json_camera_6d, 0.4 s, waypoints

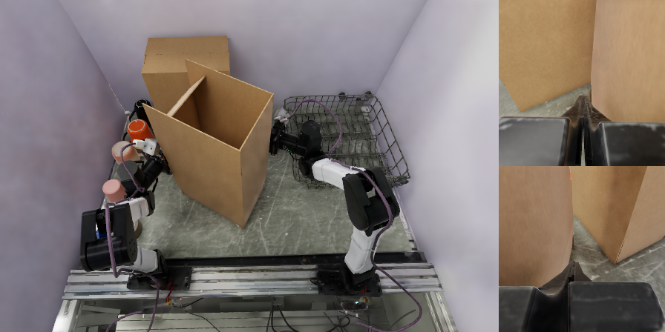R 24 -93 955, -91 -34 23, 41 -75 52, 0. L -258 -55 956, 47 -76 44, 88 39 -26, 0. Camera 956, 0 -55 -83
{"right": {"position": [0.024, -0.093, 0.955], "rotation": [-0.003, -0.566, -0.825, 0.408, -0.754, 0.515], "gripper": 0.000}, "left": {"position": [-0.258, -0.055, 0.956], "rotation": [-0.029, -0.511, -0.859, 0.881, 0.394, -0.264], "gripper": 0.000}}

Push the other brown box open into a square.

{"right": {"position": [0.115, -0.025, 0.908], "rotation": [-0.049, -0.589, -0.807, 0.314, -0.776, 0.547], "gripper": 0.000}, "left": {"position": [-0.275, -0.079, 0.968], "rotation": [-0.023, -0.548, -0.836, 0.788, 0.505, -0.353], "gripper": 0.000}}
